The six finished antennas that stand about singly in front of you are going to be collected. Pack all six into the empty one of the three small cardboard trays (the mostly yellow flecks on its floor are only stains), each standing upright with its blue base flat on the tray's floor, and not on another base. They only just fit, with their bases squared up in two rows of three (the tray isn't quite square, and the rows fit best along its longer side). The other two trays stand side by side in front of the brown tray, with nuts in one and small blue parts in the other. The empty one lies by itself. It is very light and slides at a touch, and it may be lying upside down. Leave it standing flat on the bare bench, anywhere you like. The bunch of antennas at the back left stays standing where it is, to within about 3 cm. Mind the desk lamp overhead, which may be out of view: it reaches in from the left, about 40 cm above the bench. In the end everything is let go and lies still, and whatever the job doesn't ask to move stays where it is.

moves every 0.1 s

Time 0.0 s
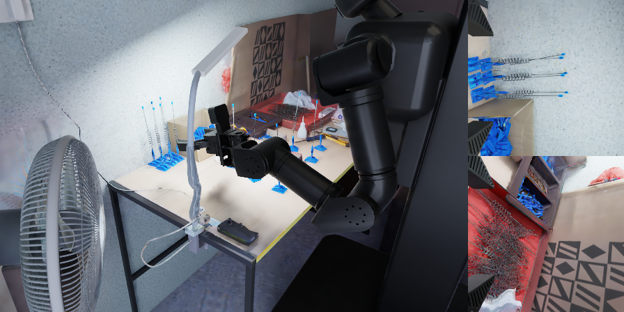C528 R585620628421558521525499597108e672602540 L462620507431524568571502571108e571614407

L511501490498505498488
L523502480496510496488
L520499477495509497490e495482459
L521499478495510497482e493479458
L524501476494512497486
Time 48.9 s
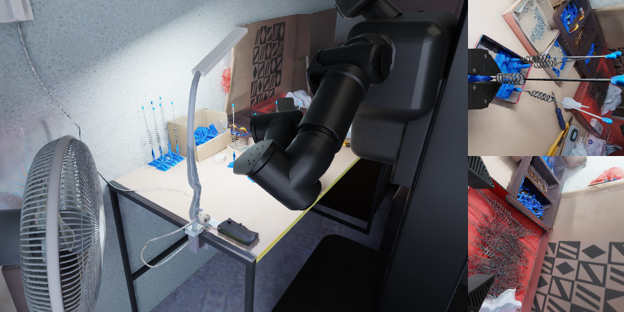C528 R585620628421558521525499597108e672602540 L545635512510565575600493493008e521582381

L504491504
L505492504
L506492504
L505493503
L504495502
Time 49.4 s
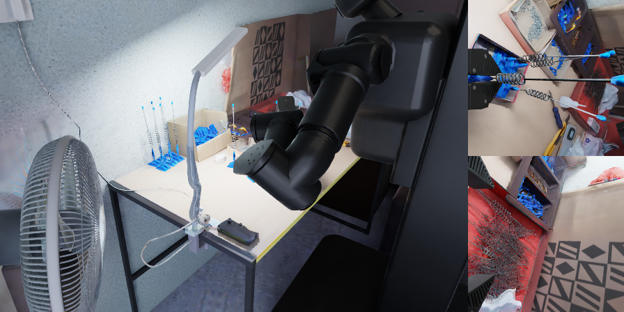C528 R585620628421558521525499597108e672602540 L546633512510564576600493493008e522582381

L503497501
L502498501
hold
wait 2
L500500510500493500493
L499501519500485500493
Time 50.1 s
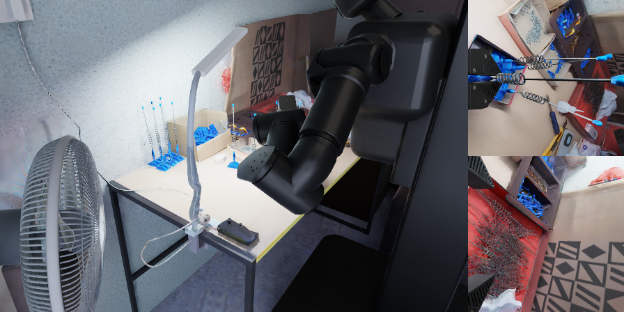C528 R585620628421558521525499597108e672602540 L545633515503564577600493501008e524587383

L503501524500489499493
L503502525500494499493
L497512515500496500493
L499521503
L500519497
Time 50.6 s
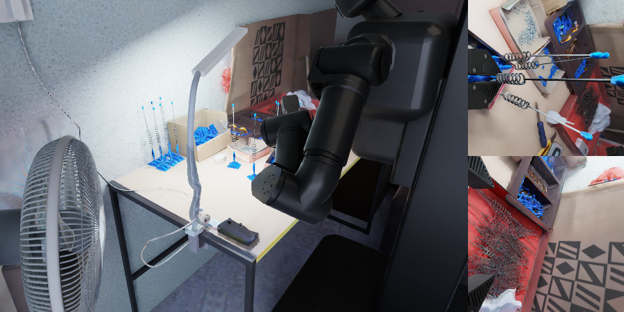C528 R585620628421558521525499597108e672602540 L546635524497562578599492509008e531599391

L502517496
L501517497
L502519495
L501513496
L500512497
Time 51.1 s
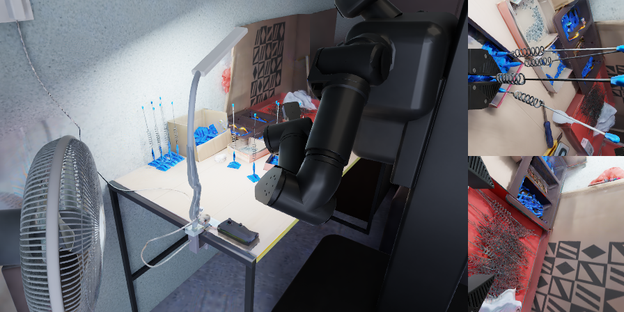C528 R585620628421558521525499597108e672602540 L548640523498563578599492509008e532598389

L499512497
L500513496
L500510497
L499509497
L498509498
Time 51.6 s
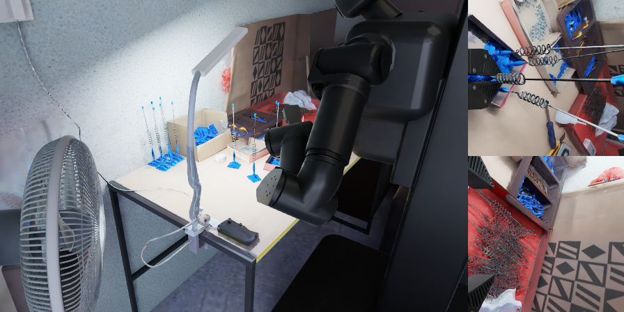C528 R585620628421558521525499597108e672602540 L549643523498563578599492509008e533598389

L499509499
L500507501
L499505501
L497505499e495499501
L497505498499500501514
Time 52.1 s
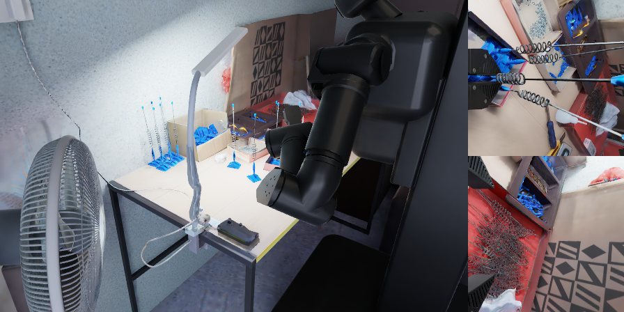C528 R585620628421558521525499597108e672602540 L549644523498563578599492509008e532599390

L497506498499500501509
L497505498499500501507
L499504499
L499502499
hold
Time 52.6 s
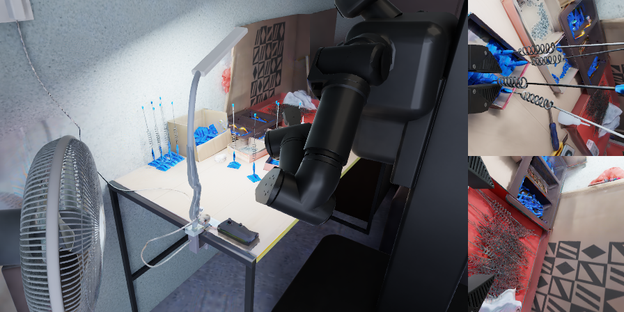C528 R585620628421558521525499597108e672602540 L549645523497563577599493509015e532598389

hold
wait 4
L500494493
L501488485
L499479478501500500505
L498478473501501500505
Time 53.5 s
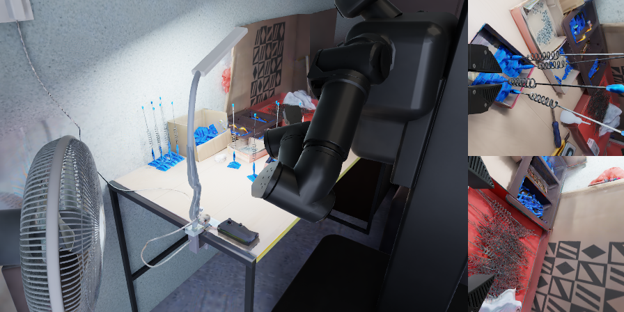C528 R585620628421558521525499597108e672602540 L548641515497564577599493509017e528590383

L498485482
L490493485500504500507
L480497482500507500506
L470502478500506502500
L469505477500506501507
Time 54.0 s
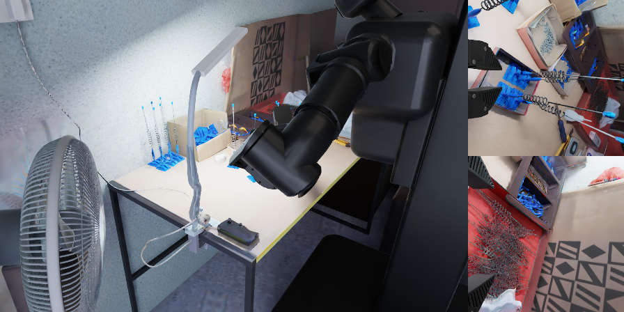C528 R585620628421558521525499597108e672602540 L539638506505563578600493500025e518569377

L470506477499507501506
L469506478499506502500
L470506478499506501507
L471507477499507501506
L472506479499506501500
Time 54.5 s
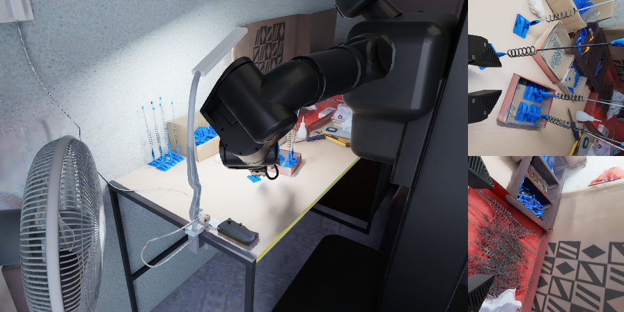C528 R585620628421558521525499597108e672602540 L524640495514563576599494487034e508547379

L482505486499503501500
L485504489499502501506
L488503489500504500506
L485503490500503500500
L488502492499502500500
